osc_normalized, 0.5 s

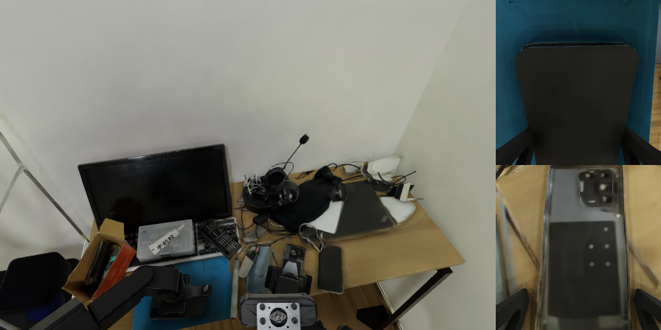R 364 -94 10, 52 -16 -84, -29 -96 0, 87. L 289 240 22, 3 -3 -100, -100 -3 -3, 70. Camera -24 31 946, 69 0 -72, -1 -100 -1

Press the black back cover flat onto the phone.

[0.000, 0.000, 0.000, 0.000, 0.000, 0.000, -0.76, 0.003, 0.000, 0.007, 0.000, 0.000, 0.000, -0.67]
